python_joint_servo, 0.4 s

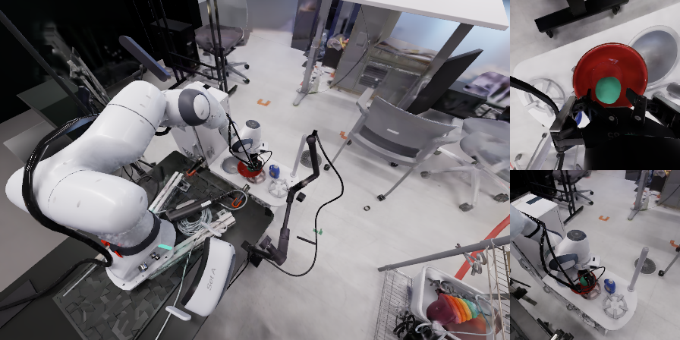R joints 23 81 -18 -80 45 154 -10, 615 50 76, -1 1 -100, 21 98 1, 79. Camera 73 -372 1035, 45 33 -83, 60 -80 1
arm.servo_j([0.402, 1.416, -0.310, -1.399, 0.791, 2.683, -0.173])
arm.gripper.move(0.079)

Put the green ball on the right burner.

arm.servo_j([0.399, 1.487, -0.316, -1.321, 0.789, 2.682, -0.140])
